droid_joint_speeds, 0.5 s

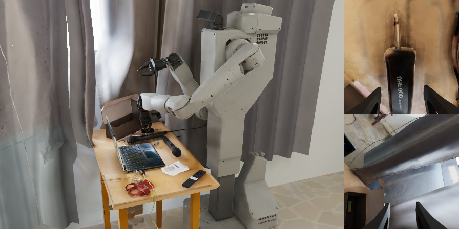R joints 0 0 12 146 96 -37 72, 477 -179 430, 95 -9 -31, 22 -51 83, 31. L joints 54 -1 -90 -71 -34 -22 72, 422 -282 26, -9 -13 -99, 12 98 -14, 50. Camera 976 1694 874, -33 -88 -34, -94 35 0

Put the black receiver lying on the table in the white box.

[0.00, 0.00, 0.00, 0.00, 0.00, 0.00, 0.00, 0.65, -0.02, -0.02, 0.00, 0.05, -0.04, -0.02, -0.02, 0.43]
